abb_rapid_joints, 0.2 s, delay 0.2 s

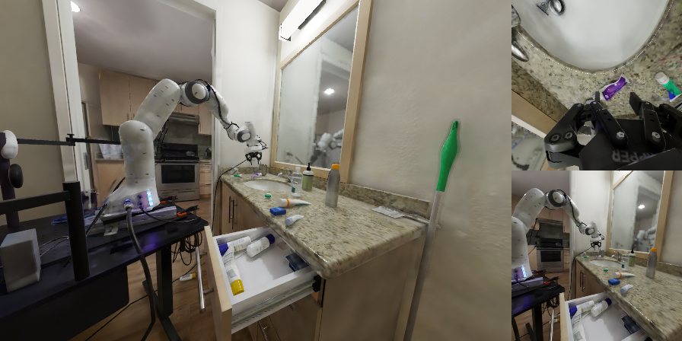R joints -21 30 12 -99 9 151 -54, 107 759 135, -9 42 -90, -83 -53 -16, 54. Camera 829 -219 232, -58 80 -13, 80 59 5
MoveAbsJ [-20.5,29.8,12.4,-99.1,8.5,151.5,-54.1], vmax, fine, tool0;
g_MoveTo 53.9;

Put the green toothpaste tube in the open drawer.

MoveAbsJ [-20.7,33.8,19.1,-89.2,2.2,129.9,-75.2], vmax, fine, tool0;
